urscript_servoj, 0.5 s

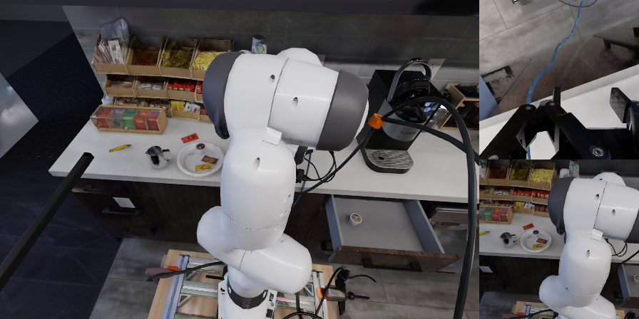R joints -21 -1 7 -155 2 155 3, 391 -102 81, 0 1 -100, 34 94 1, 60. Camera -204 2 852, 67 8 -74, 12 -99 0
servoj([-0.3721, -0.0138, 0.1140, -2.7101, 0.0331, 2.7093, 0.0463])
rq_move(82)

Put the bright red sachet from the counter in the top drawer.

servoj([-0.2977, -0.0297, 0.2238, -2.6669, 0.0040, 2.6604, 0.3489])
rq_move(83)
